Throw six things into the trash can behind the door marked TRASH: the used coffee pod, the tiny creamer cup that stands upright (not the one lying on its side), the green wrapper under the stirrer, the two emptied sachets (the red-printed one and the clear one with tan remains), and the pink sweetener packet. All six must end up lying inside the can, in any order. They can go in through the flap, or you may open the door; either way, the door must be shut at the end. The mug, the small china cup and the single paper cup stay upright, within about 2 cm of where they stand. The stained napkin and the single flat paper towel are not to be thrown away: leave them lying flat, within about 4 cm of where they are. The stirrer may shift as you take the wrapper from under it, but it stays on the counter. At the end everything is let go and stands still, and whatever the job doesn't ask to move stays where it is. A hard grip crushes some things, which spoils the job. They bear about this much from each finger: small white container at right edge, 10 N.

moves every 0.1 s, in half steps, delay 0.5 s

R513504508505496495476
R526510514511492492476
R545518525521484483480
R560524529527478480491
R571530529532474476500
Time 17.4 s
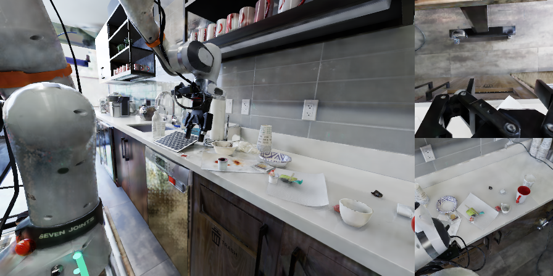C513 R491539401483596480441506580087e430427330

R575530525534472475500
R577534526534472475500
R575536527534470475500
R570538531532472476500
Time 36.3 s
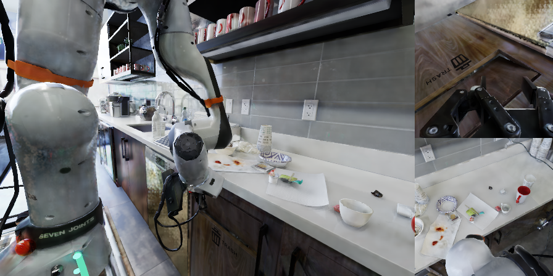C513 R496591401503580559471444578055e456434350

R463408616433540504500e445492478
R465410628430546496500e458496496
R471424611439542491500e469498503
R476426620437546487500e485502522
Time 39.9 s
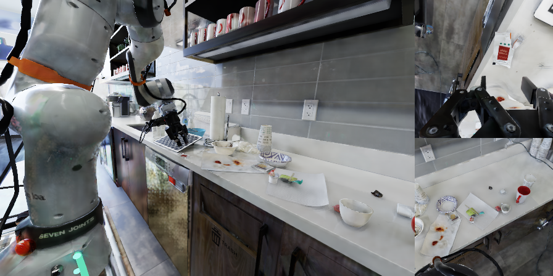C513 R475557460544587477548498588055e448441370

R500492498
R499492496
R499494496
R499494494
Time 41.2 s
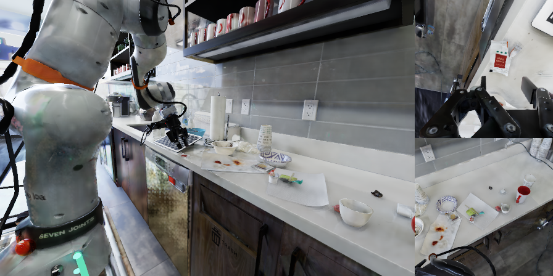C513 R475560461544586476548500588055e449443373

hold
hold
R507524497497502504500
R515546492495502505500
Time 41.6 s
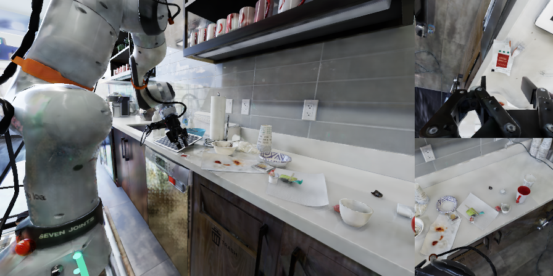C513 R475560460544586475548500588055e449443373

R520562491495502505500
R521572493495502505500
R518564501
R515552506
R510534512
R508522513
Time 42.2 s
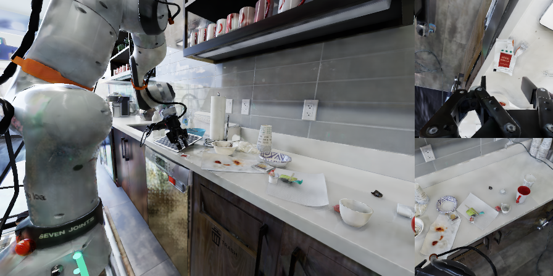C513 R476563458544586473549502587055e449443374

R506514515
R506514515
R506514515
R506514515
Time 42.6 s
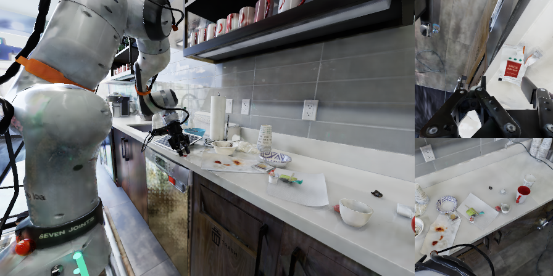C513 R478570457542586471549505587055e451445376

R506512513502500500460
R504510511502502500460
R503506509502502500460
R501504506502502500460
R498504502500500500466
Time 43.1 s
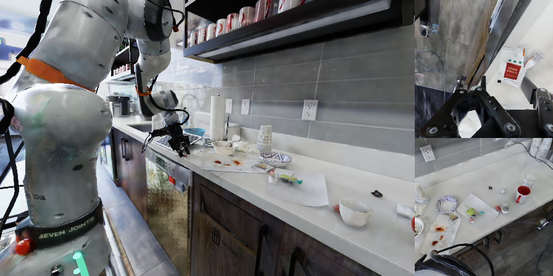C513 R478570457542586472549505587055e452446376

R498504500500500500467
R498504500500500500467
R498504500
R498504500
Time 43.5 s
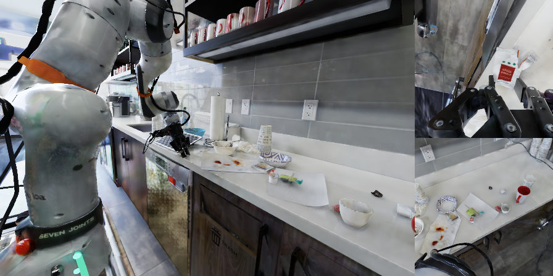C513 R479571458542586473549504587033e452446377

R498504500
R496504499
R496498501
R494490501
R487470506
R482448510
R478420513
R476396511
R482406501
R487426492
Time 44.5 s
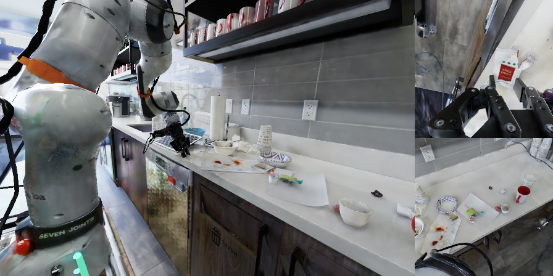C513 R479571459542586473549503587032e452446377

R492450483493500503490
R493466479493500503490
R494474483493498503490
R498480490
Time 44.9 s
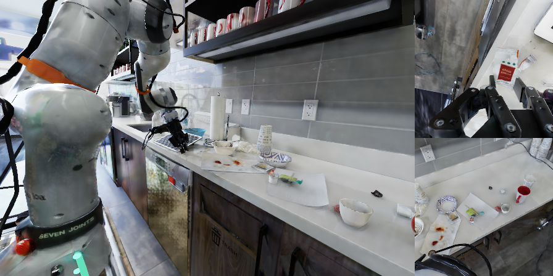C513 R476564463543587475550501587032e451445376

R499488494
R499496496
hold
R498504498
